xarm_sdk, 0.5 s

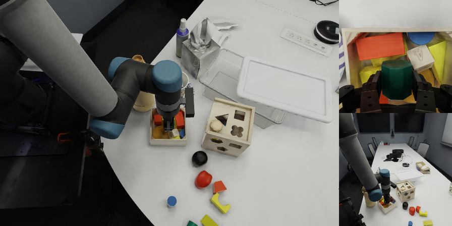R 464 -42 64, 0 1 -100, -7 -100 -1, 35. Camera 446 -373 791, 3 45 -89, 100 -7 0
arm.set_servo_cartesian([464.0, -41.7, 64.0, -179.6, -0.1, -3.9])
arm.set_gripper_position(352)

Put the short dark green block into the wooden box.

arm.set_servo_cartesian([464.0, -41.7, 69.0, -179.6, -0.1, -3.7])
arm.set_gripper_position(562)
